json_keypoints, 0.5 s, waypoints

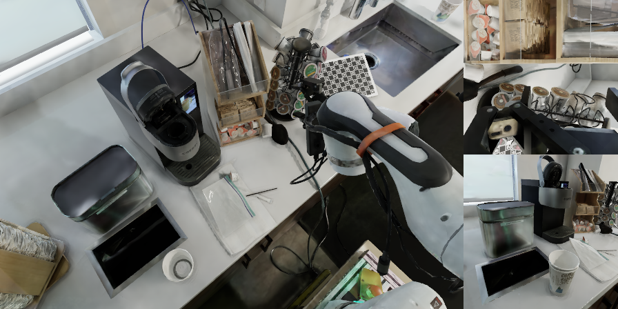R 544 -242 330, 84 -6 -54, 51 -22 83, 76. Camera 262 240 1015, 34 -30 -89, -65 -76 0
{"arm": {"points": [442.9, -235.3, 394.7, 519.4, -231.2, 290.6, 568.6, -252.7, 370.0]}}

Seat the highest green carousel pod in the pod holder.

{"arm": {"points": [470.2, -313.0, 380.0, 543.3, -342.5, 277.5, 574.4, -386.1, 357.3]}}
